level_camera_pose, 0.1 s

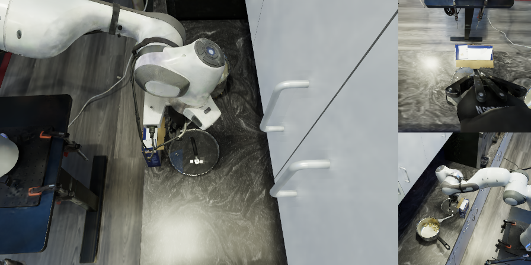R -87 752 387, -32 95 -2, -4 1 100, 0. Camera 880, 0 89 46, 100 0 0
R478688347468595498496501600000

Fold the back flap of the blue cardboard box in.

R479692346469595499497500600000
